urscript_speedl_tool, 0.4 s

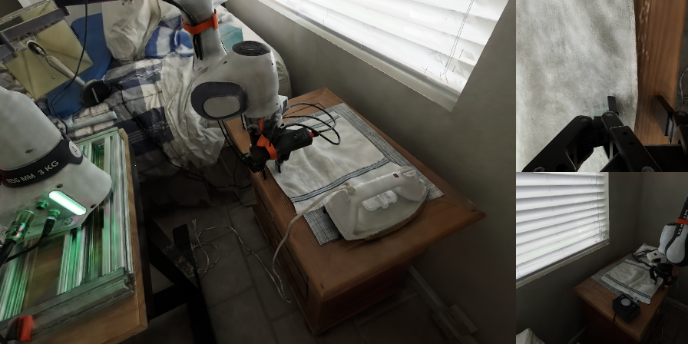R -36 528 475, 0 100 0, -93 0 -36, 40. Camera 542, -10 74 67, 99 14 0

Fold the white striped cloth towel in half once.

speedl(in_tool([0.000, 0.000, -0.003, -0.01, -0.01, -0.02]), a=5)
rq_move(254)
